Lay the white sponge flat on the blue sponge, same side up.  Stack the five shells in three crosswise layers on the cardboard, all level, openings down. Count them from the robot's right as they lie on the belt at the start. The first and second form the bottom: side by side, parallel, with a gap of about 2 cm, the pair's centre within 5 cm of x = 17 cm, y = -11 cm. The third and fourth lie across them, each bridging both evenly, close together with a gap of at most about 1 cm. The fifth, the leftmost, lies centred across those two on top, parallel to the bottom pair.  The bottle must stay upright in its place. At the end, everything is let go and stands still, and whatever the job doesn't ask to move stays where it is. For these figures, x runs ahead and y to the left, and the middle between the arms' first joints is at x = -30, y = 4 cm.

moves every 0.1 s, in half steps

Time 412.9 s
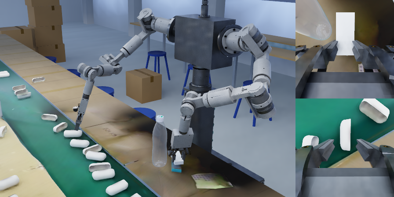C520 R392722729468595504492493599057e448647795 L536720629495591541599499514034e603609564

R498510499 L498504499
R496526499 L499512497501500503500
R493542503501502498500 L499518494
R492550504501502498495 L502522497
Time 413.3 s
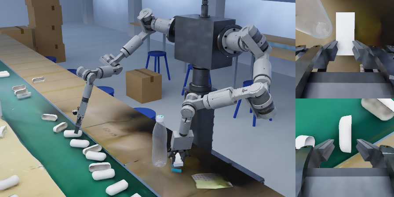C520 R391728729469595504494493600056e449647794 L535722628494591541599500515034e604610565

R491548503500500500495 L500522500
R494532501500500500491 L499516502
R497516501500500500491 L500508500
R500506500500500500491 L500504500500498500521
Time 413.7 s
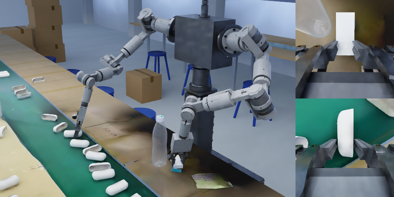C520 R390734729469595504494493600043e450648793 L535725628494591541599500515036e603612565

R501502498500500500491 L500502500500498500521
R501500498500500500491 L500496500500500500516
R500500500500500500491 L501490498
R500500500500500500491 L503478499
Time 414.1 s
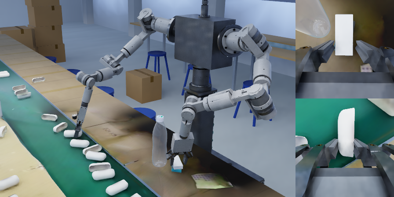C520 R390734729469595504494493600033e450648793 L536724628494591541599500515054e604611565

R500500500500500500491 L502468501
R500480500500500500491 L526468522500506507500
R500460500500500500491 L550470543501512513500
R501440498500498500495 L556470581501522520500
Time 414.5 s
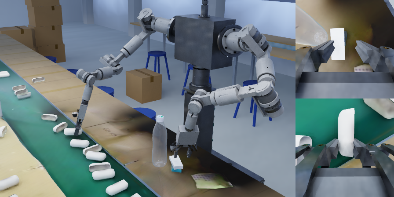C520 R391729729469595505493493600031e449647794 L542717635490590542599507509054e609609563

R503430499498496499495 L552466609501526527500e553528504
R517448490493488493495 L511468623501526527500e514558522
R531472482487482487506 L470474620499524523500
R549480473479472481500 L434472617499522523500
